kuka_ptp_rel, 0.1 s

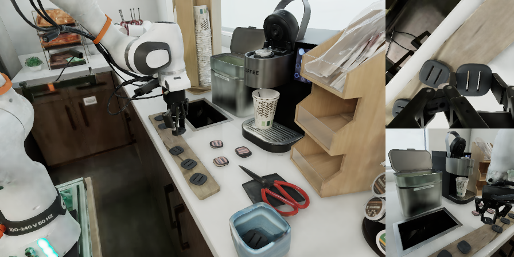R joints -8 -3 27 -144 2 142 67, 434 148 67, 0 0 -100, 76 65 0, 44. Camera 206 -551 478, 32 81 -49, 91 -42 -9

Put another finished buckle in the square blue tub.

PTP_REL {A1 -1.32, A2 -1.50, A3 -2.37, A4 -0.40, A5 -0.21, A6 -1.20, A7 -1.43}
GRIP(3.0)
